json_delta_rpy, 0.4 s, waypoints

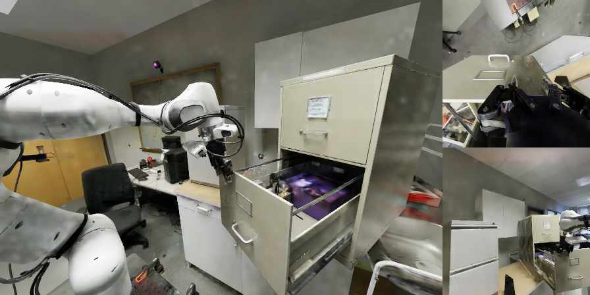R 358 -207 388, 18 -9 -98, 48 88 1, 65. Camera -84 -493 639, 81 53 -24, 54 -84 -5

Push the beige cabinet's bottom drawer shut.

{"arm": {"position": {"x": 57.7, "y": -34.3, "z": 0.0}, "rotation": {"roll": -0.2, "pitch": 0.1, "yaw": 0.6}}}
